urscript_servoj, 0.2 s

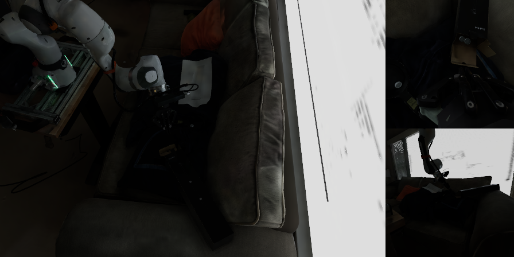R joints -30 42 22 -116 -104 141 -65, 616 -157 177, 35 -53 -77, -65 -73 20, 8. Camera 905 -796 1269, -14 53 -84, 97 26 0
servoj([-0.5220, 0.7301, 0.3754, -2.0222, -1.8131, 2.4526, -1.1281])
rq_move(231)

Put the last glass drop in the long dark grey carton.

servoj([-0.5450, 0.7825, 0.4426, -1.9174, -1.4758, 2.4871, -1.6118])
